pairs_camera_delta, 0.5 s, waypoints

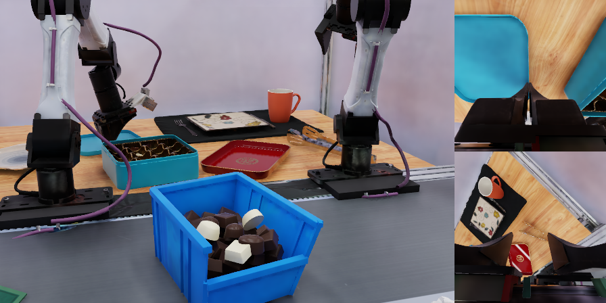R 299 -259 1223, 19 54 82, 82 36 -43, 84. L -304 -16 1216, 22 90 39, 51 23 -83, 2. Camera 354, 0 -96 -29

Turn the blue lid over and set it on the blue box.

R: position x=-74 y=+2 z=+42 rotation rx=-5.5 ry=-9.8 rz=+21.7 grip=-15 | L: position x=+9 y=-86 z=-16 rotation rx=+3.1 ry=-0.4 rz=+0.3 grip=-2
